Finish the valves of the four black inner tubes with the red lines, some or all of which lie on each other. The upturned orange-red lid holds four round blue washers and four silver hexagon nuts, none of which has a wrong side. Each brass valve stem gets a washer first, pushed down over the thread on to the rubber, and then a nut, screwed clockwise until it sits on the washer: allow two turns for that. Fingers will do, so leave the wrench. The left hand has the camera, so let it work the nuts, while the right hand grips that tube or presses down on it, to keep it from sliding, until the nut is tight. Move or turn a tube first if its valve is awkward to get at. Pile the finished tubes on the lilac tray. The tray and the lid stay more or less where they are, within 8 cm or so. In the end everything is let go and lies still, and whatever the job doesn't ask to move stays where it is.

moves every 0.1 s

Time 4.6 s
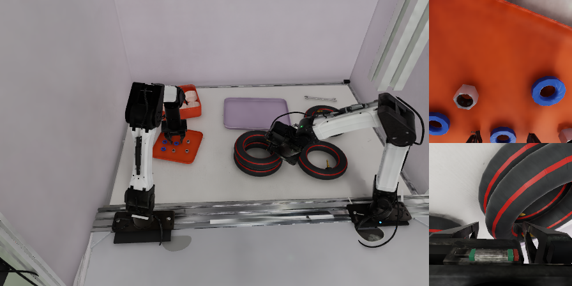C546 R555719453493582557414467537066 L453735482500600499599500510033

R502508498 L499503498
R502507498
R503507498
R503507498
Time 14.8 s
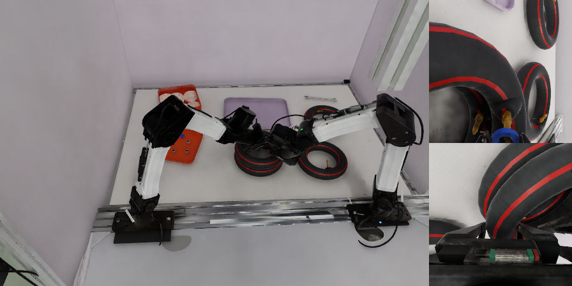C546 R555721453493581558414465538043 L545713463573558538562422499019

R501503499
R501503499
R501503499
R501503499
R501503499
R501503499
R501503499
R501503499
R501503499 L502502502
R501503499 L504504503
R501503499 L505504503
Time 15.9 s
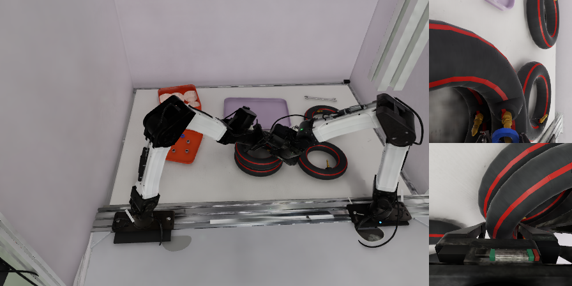C546 R555721453493581558414465538043 L546713463573557538562422499019

R501503499 L505505503505503502500
R501503499 L505505503509506504500
R501503499 L505504503510507505500
R501503499 L506504503513510507500
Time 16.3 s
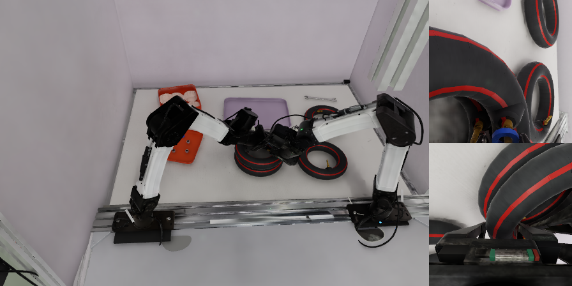C546 R555721453493581558414465538043 L548715464573557538564423493019

R501503499 L506504504516512509500
R501503499 L504503503514510508500
R501503499 L505505502514511509500
R501503499 L505504503515512509500
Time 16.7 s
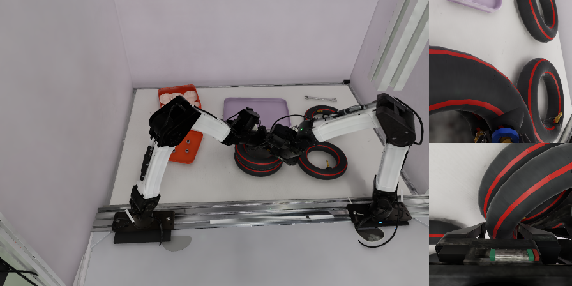C546 R555721453493581558414465538043 L549716464573557538567429478019

R501503499 L505504503513510508500
R501503499 L502503501510508506500
R500503498 L500502500506505504500
R500503498 L500502500504503503500
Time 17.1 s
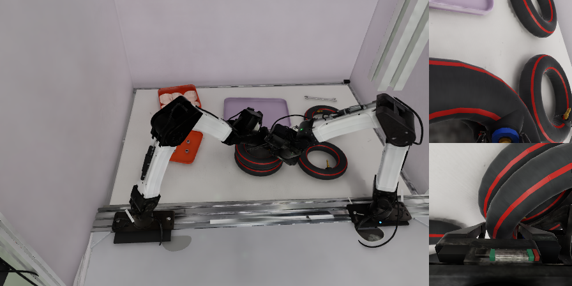C546 R555721453493581558415465538043 L550716465573557538568433469019

R500503498 L500502500503502502500
R500503498 L500502500502502502500
R500503498
R500503498
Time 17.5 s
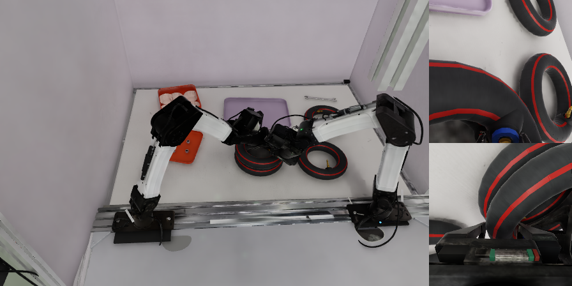C546 R556721453493581558415465539043 L550716465573557538568435466019

R500503498
R500503498
R500503498
R500503498
R500503498
R500503498
R500503498
R500503498
R500503498
R500503498
R500503498
R500503498
R500503498
R500503498
R500503498
R500503498
R500503498
R500503498
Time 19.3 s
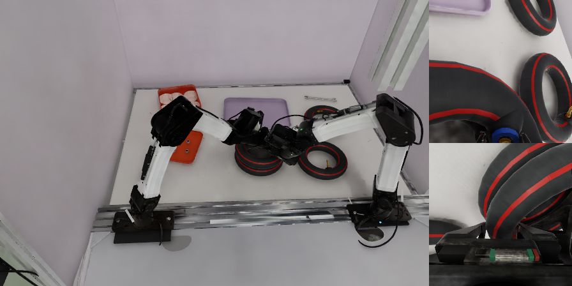C546 R556721453493581559415465539043 L550716465573557538568436465019

R500503498 L499501500500500500514
R500503498 L499501500500500500509
R500503498 L499501500500500500506
R500503498498498499490 L500495500
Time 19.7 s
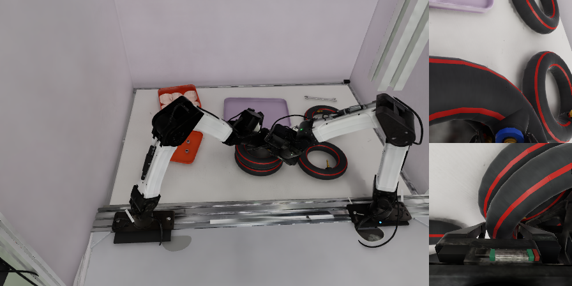C546 R556721453493581559415465539043 L550717465573557538568436466029

R500503498498498499490 L499496500
R500503498 L499496500
R500503497498498499490 L499496500
R499503497498498499490 L495493498500500501500
R500503497498498499490 L491489496499500502500
R500503498 L480477490496499506500
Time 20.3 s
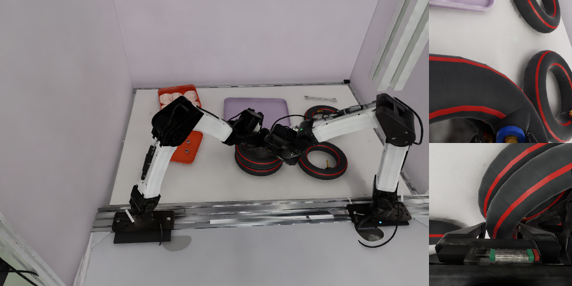C546 R556721453493581559415465539043 L550717464572559537569436466029

R500503498 L470465485494499510500
R500503498 L470441485491494511500
R500503497 L475422489489489511500
R500503497498498499490 L465422501486481510500
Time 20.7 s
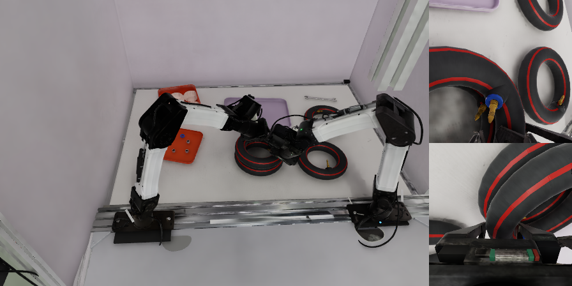C546 R556721453493581559415465539043 L544701462565567536576440474029

R500503497 L447437508482476512500
R500503498 L420472510478474514500
R500503498 L404496516477474515500
R500503498 L397507519478474514500
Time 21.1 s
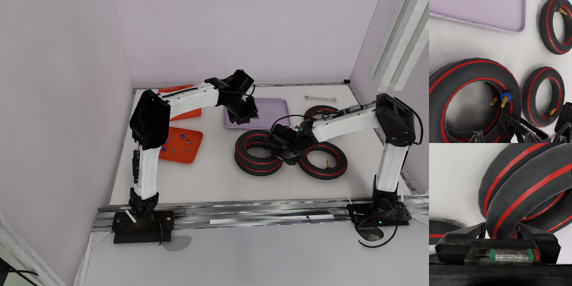C546 R556721453493581559415465539043 L525689468549579537585447503029

R500503497 L401503518480476512500
R500503497498498499490 L408498514481478509500
R500503497498498499490 L413493513482480508500
R500503498 L415490513483480506500
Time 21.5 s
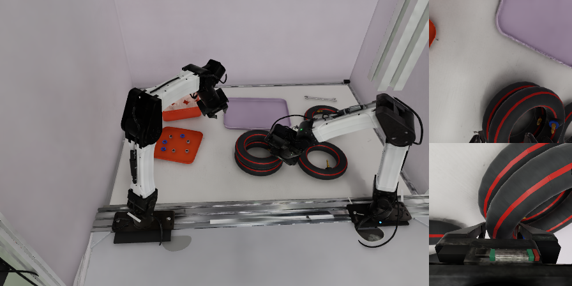C546 R556721453493581559415465539043 L496690477530590533585460533029

R500503498 L416492513483481506500
R500503498 L422510511480480508500
R500503497498498499490 L428529509477479509500
R500503497498498499490 L451559501476479510500
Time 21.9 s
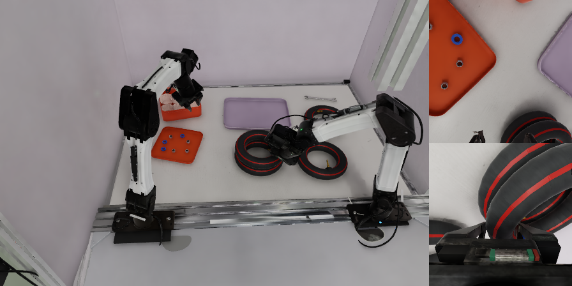C546 R556721453493581559415465539043 L472691485517595525576471558029

R500503497498498499490 L470577494476479509500
R500503498 L487581491480479509500
R500503498 L494583491482479508500
R500503497 L497571496487481508500
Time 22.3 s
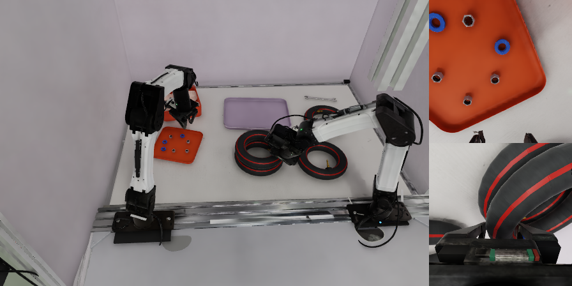C546 R556721453493581559415465539043 L466714483506600506565492575029

R500503497498498499490 L498559497490484507500
R500503497498498499490 L498541498494488505500
R500503498 L497529496495490504500
R500503498 L497518494496493503500
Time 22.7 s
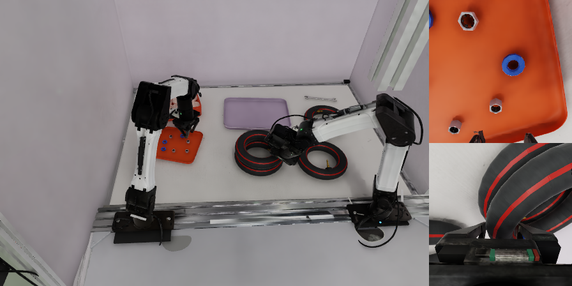C546 R556721453493581559415465539043 L467726485503600502557497582029

R500503498 L497513493497496503500
R500503497 L497510492496498503500
R500503497498498499490 L496510490496498503500
R500503497 L496510490496499503500
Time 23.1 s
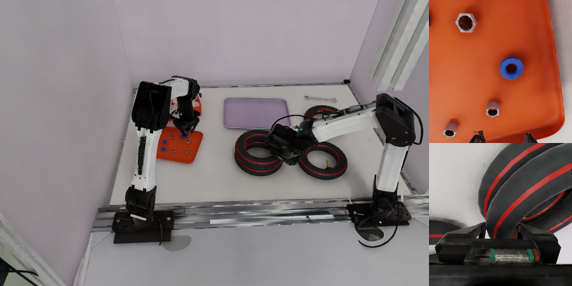C546 R556721453493581559415465539043 L467726485502600502555497583029

R500503498 L497509490496499503500
R500503498 L497508491496499503500
R500503497 L498506493497499502500
R500503497 L498504495
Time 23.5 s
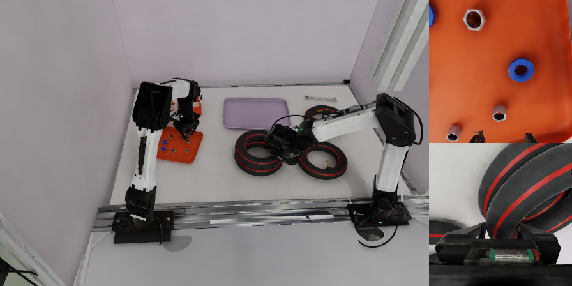C546 R556721453493581559415465539043 L466728484500600500554500584029

R500503497 L498501496
R500503498 L499500497
R500503498 L499499498
R500503498
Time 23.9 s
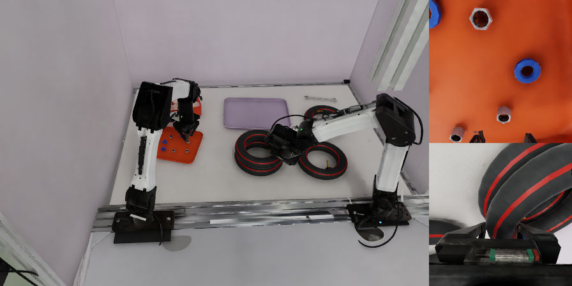C546 R556721453493581559415465539043 L466729483500600499554501584029

R500503497
R500503497498498499490
R500503497
R500503498
R500503498
R500503498 L500505501500504499500
R500503497 L499509502500507499500
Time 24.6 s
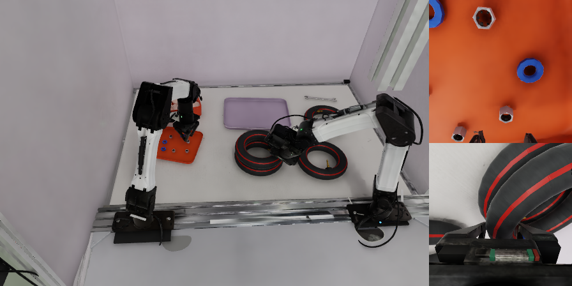C546 R556721453493581559415465539043 L466729483500600498555502584029

R500503497498498499490 L499512502500509500500
R500503497 L500514503501509499500
R500503498 L501511504501508499500
R500503498 L500510505502506499500
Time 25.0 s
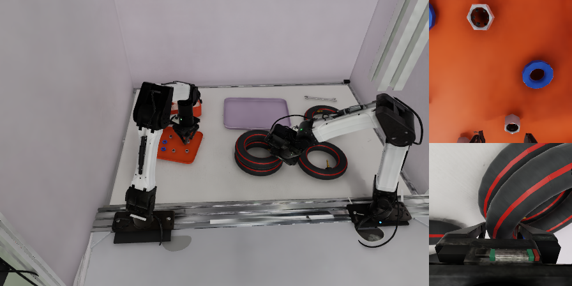C546 R556721453493581559415465539043 L465732482499600497560503580029

R500503497 L501510506502504499500
R500503497 L501511505502503499500
R500503497 L501511505502503499500
R500503498 L501508505502503499500
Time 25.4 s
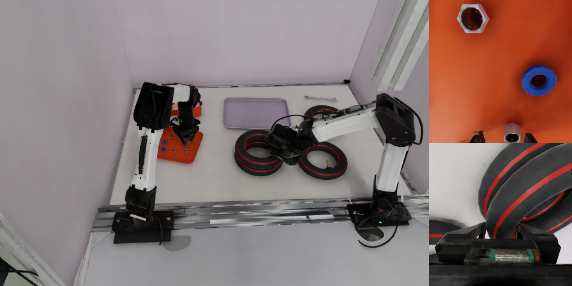C546 R556721453493581559415465539043 L465734482499600497561503579029

R500503498 L501505505502502499500
R500503498 L501503505502502499500
R500503497 L501503505
R500503497 L500503504
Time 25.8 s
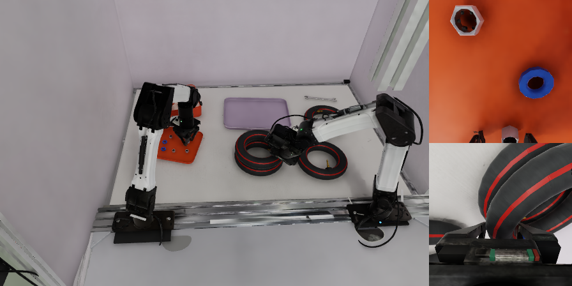C546 R556721453493581559415465539043 L466735482499600498561502579029

R500503497 L501503504
R500503498 L501502502
R500503498
R500503498
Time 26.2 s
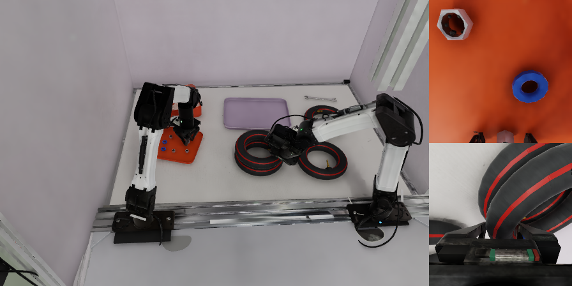C546 R556721453493581559415465539043 L466735483500600499562501578029

R500503497498498499490
R500503497
R500503497 L500500499500500500478
R500503498 L500500499500500500478
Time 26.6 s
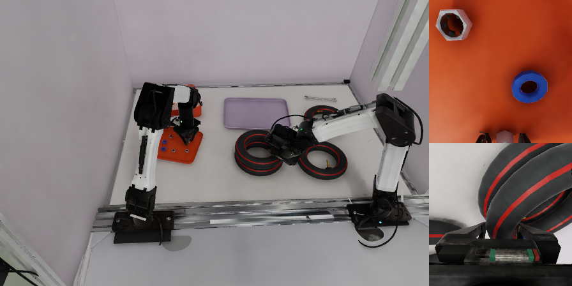C546 R556721453493581559415465539043 L466735483500600499563501578016

R500503498 L500500500500500500487
R500503498
R500503497
R500503497498498499490
R500503497 L500494499
R500503498 L500489499
R500503498 L508472497502501496490
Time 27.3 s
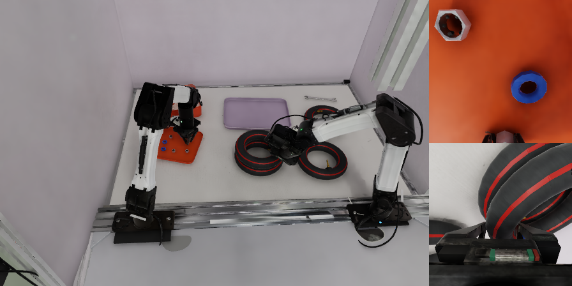C546 R556721453493581559415465539043 L466735483500600499563501578011

R500503498 L516455494505503493490
R500503497 L532437489510506487490
R500503497498498499490 L545422488517508481490
R500503497 L558421482520510476490
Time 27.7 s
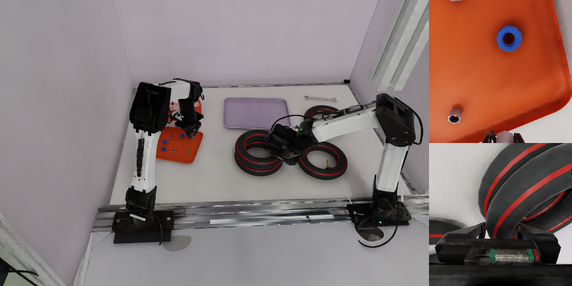C546 R556721453493581559415465539043 L473722480509599506566489574011

R500503498 L564428479520510474490
R500503498 L570446479520510473490
R500503498 L576460481520509472490
R500503497 L582473481520508471490
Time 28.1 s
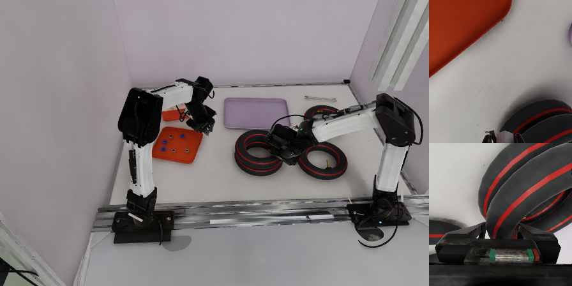C546 R556721453493581559415465539043 L491710470530593519570465562011

R500503497498498499490 L586477483521507470490
R500503497498498499490 L588476487523507469490
R500503498 L589472489524506467490
R500503498 L590469492524506466490
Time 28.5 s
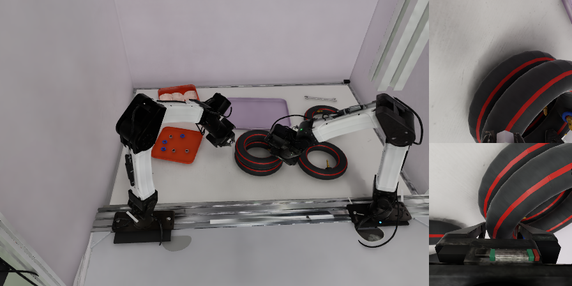C546 R556721453493581559415465539043 L510713460548584525568447550011

R500503498 L589466493524505466490
R500503497 L577468504521503471490
R500503497 L565477512517500476490
R500503497 L546485520511498483490
